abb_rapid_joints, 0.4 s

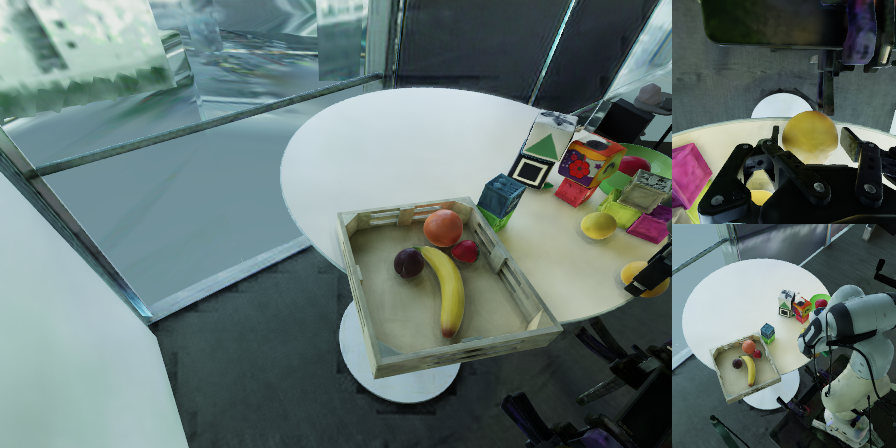R joints -27 3 -4 -165 -1 168 -29, 300 -175 24, -1 0 -100, -1 100 0, 73. Camera 315 453 503, 59 -37 -72, -53 -85 0
MoveAbsJ [-26.6,3.4,-4.2,-164.9,-0.7,167.9,-28.8], vmax, fine, tool0;
g_MoveTo 73.1;

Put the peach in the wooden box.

MoveAbsJ [-26.5,3.7,-4.4,-164.7,-0.7,168.0,-29.6], vmax, fine, tool0;
g_MoveTo 18.3;
